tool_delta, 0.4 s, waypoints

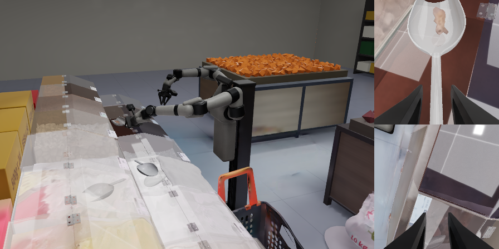R -171 658 2240, -22 95 -23, -71 -31 -63, 25. L -372 718 1951, -57 56 60, 76 9 64, 32. Base. Camera 778, 0 34 94, 100 0 0

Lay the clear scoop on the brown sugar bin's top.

R500501499499500500499 L525508468499500499502
